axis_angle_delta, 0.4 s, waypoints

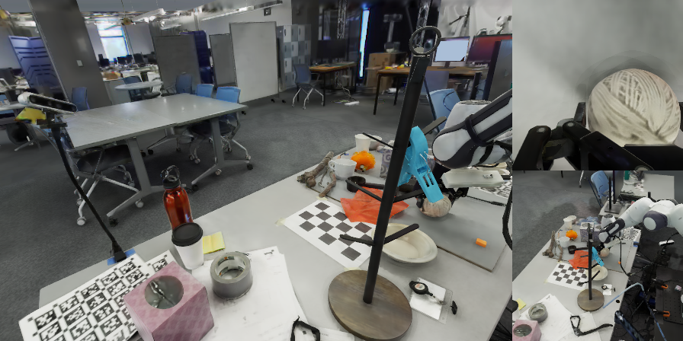R 617 -387 32, 8 -6 -99, 69 72 1, 87. Camera 445 470 541, 71 -56 -44, -64 -76 -7

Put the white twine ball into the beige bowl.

position: 0.0 0.0 0.0; rotation: -0.70 0.35 0.62 0.8; gripper: 4.7
